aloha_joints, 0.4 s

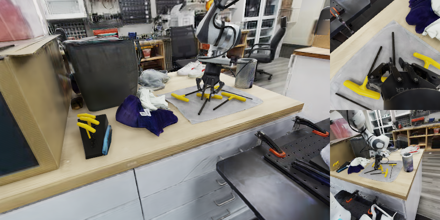R joints 3 31 -3 -117 33 126 24, 509 96 29, -28 43 -86, 76 64 7, 31. Camera -104 561 374, 82 -33 -47, -40 -91 -6
[0.056, 0.543, -0.046, -2.034, 0.583, 2.192, 0.411, 0.35]

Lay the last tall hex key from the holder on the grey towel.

[0.059, 0.483, -0.059, -2.040, 0.563, 2.144, 0.434, 1.00]
